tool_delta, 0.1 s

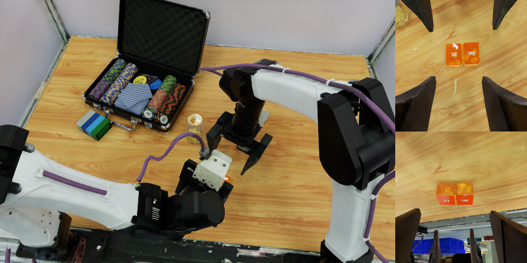R 84 655 342, -12 97 -20, 85 0 -53, 86. L 30 641 264, 45 49 75, 84 5 -54, 59. Camera 719, 0 84 55, 100 0 0

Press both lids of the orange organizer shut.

R502499503499500500501 L511505499500503495501
